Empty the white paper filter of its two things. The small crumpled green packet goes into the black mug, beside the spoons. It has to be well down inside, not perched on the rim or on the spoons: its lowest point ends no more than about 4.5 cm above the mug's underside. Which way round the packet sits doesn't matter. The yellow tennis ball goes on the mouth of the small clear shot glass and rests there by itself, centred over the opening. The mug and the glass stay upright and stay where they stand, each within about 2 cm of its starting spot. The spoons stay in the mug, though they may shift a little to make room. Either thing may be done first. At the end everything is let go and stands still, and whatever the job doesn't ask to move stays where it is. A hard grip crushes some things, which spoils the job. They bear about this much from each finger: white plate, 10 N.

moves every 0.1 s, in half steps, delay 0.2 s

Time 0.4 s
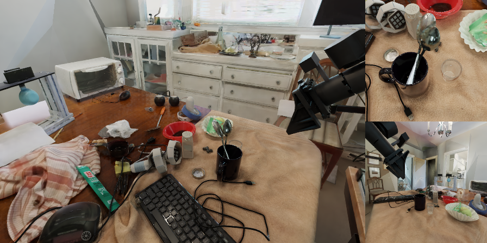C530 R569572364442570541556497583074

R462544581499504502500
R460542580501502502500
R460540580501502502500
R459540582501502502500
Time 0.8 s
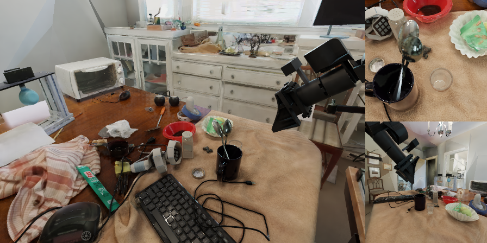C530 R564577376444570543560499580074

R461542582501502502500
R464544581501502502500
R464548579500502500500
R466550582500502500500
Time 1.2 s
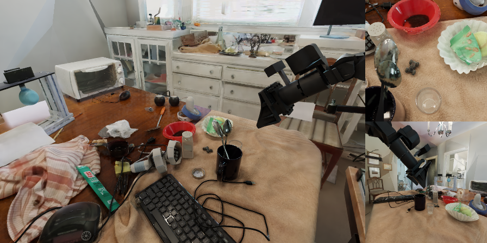C530 R559582388444568546563500577074

R466548580500502500500
R468552580498504499500
R470552573498504499500
R475550566
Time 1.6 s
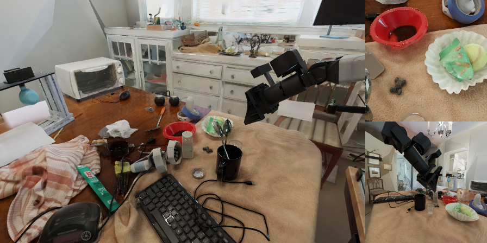C530 R554586401445567549566500575074

R480548553496502499500
R485544544
R487542536496502499500
R490542528
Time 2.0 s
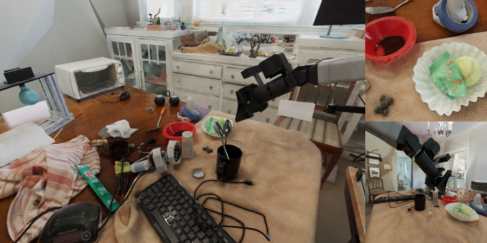C530 R550589410445566551568500573074

R491544522494500498500
R493544523493502496500
R496544522493502496500
R496544520493502496500
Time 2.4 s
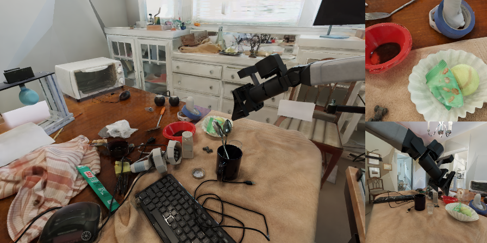C530 R548590414445565552569500573074

R499548518493502496500
R502548515493502496500
R503546511493500496500
R504542507493500496500
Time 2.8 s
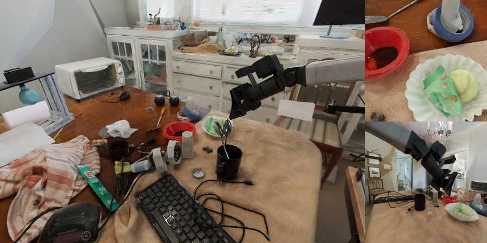C530 R547591416445564553569500572074

R503540505493500496500
R501540504493500496500
R501540504493500496500
R503536503493500496500
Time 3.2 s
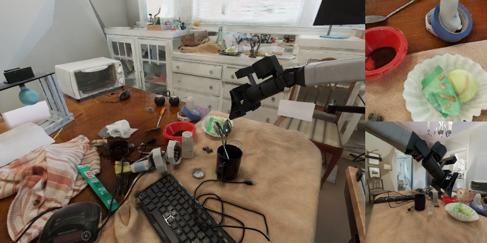C530 R547591417445565553569500572074

R504522501495500496500
R502508499
hold
R499498496
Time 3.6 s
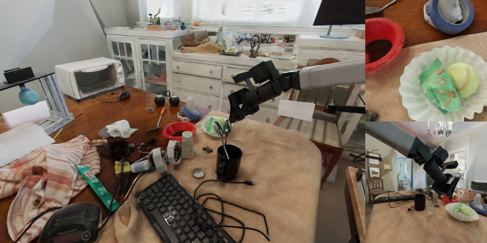C530 R547596418446567551570501572074

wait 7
R491502508501492502500
R482504518503482505500
R466508530505470510500
R462518543507462510500
R459522548509456511500
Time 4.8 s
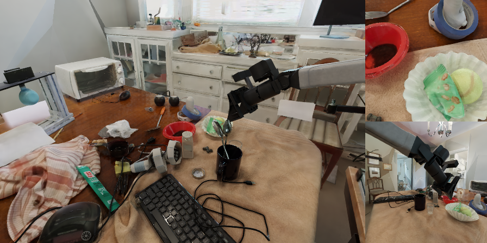C530 R544594419441565548565503576074

R454520549513452512500
R449512546514450515500
R448510541516448515500
R452520536513450512500
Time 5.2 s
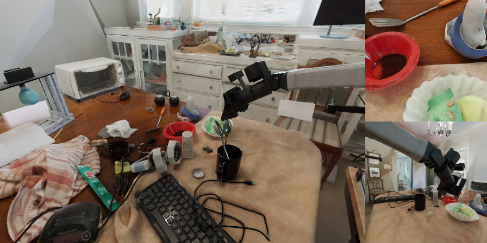C530 R537597427428558538549504587074

R458536529510452509500
R478542512503466503500
R488558497499476498500
R495564488495484494500
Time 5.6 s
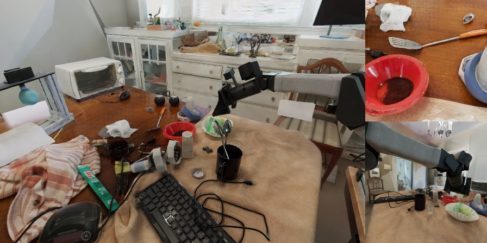C530 R528596435416548527530499595074

R493556496499488498500
R492554500499492496500
R492548500501494498500
R493540502
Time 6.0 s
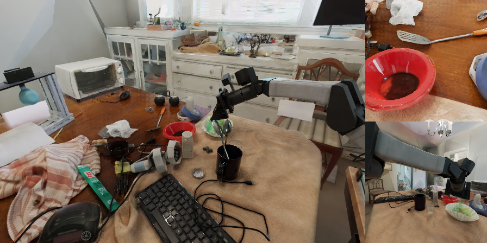C530 R527603433416549521525501597074

R496534501
R493538502
R491542502
R491546504
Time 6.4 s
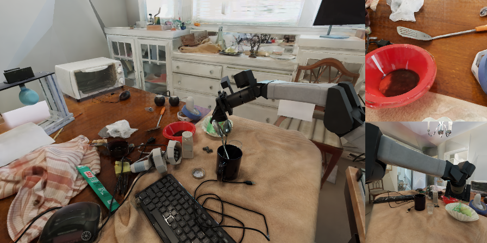C530 R527605433416550520524502597074

R492542506
R494534507
R494526507
R494520507
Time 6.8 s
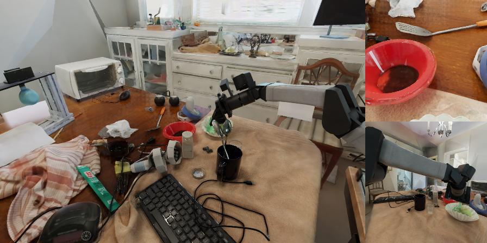C530 R527608434416550520524503597074

R494518507
R494518507
R496518505
R498514501
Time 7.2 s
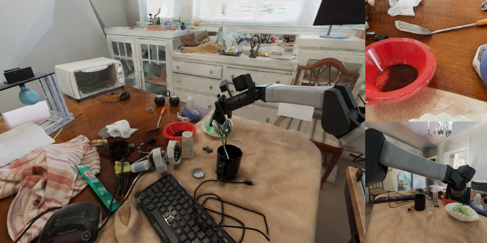C530 R526609434416550520524502597074

R498510499
R501508496
R501510496
R502510494
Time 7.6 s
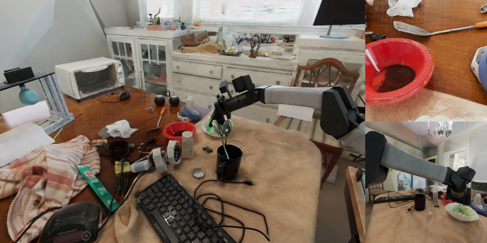C530 R526609435415549521524500597074

R501502496
R501502496
R501502496
R501502496
hold
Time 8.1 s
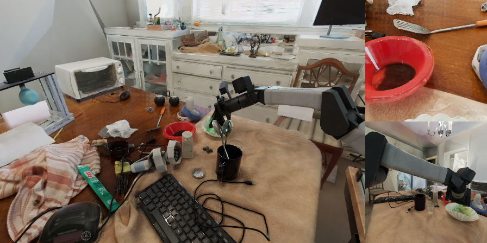C530 R526611435415549520523500597074

hold
R501496498
R501496498
R501496498
hold
R501496498498500499495
R501496498500500500495
R501496498500500500495
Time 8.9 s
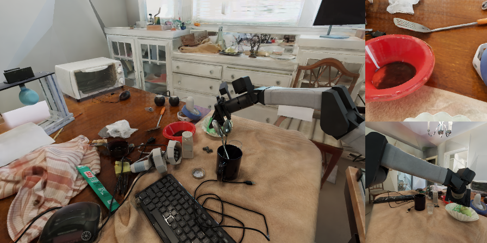C530 R526611434415549520523500597073

R501496498501500498495
R500496500501502498495
R500496500500502500495
R502496501501502498495
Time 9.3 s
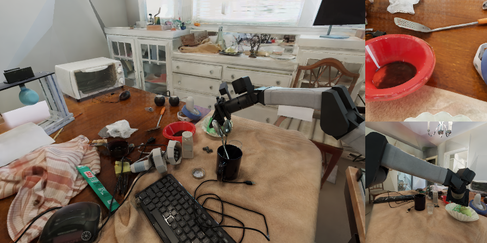C530 R526611434415550520523500597062

R503496503501502498495
R503494503500502500495
R503492505500502500495
R503492505500502500495
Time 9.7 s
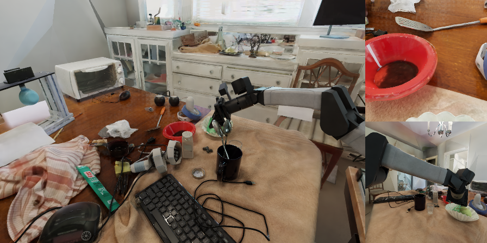C530 R526612434416550519523501597049

R501492504500502500495
R501492504502502501495
R500490506502502501495
R498488506504502501495
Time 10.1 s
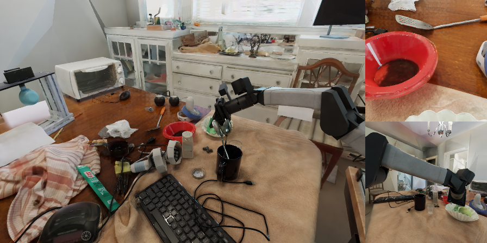C530 R526612433416551519523502597045

R498488506501500502495
R499490504501500502495
R499492504501500502495
R498502499500500500495
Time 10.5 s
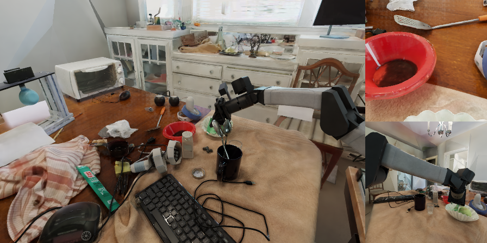C530 R526611434416551520524501597032

R500504500500500500495
R500504500500500500495
R500504500500500500495
R500504500500500500495
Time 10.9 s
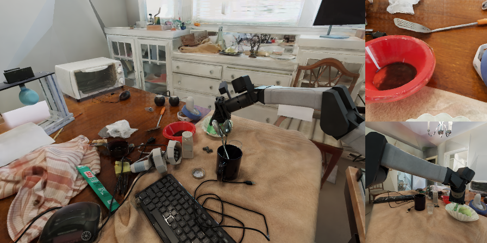C530 R526610434416550520524500597023

R500504500500500500495
R500504500500500500495
R500504500500500500495
R500502500500500500495
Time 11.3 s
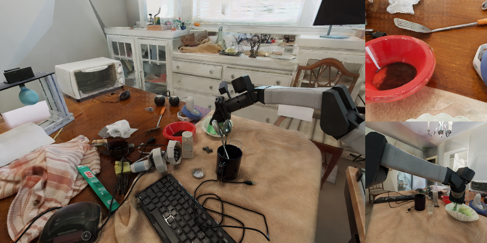C530 R526610434416550520524500597013

R500504500500500500495
hold
hold
hold
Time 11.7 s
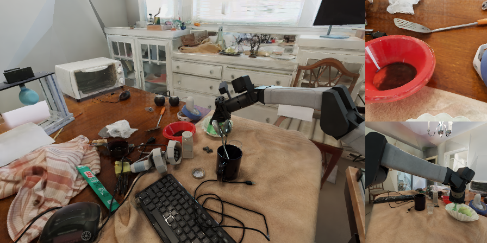C530 R526610434416550520524500597001

hold
hold
R500478500500500506500
R501454498501500511500
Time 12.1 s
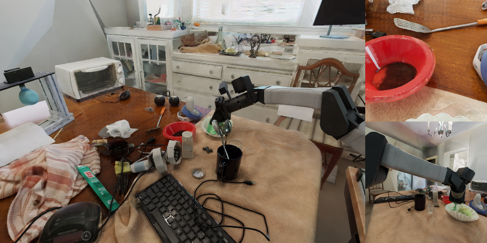C530 R526611434416550520524500597001

R502414494504498516500
R501376490505498518500
R501332488510496524500
R500344494512496522500
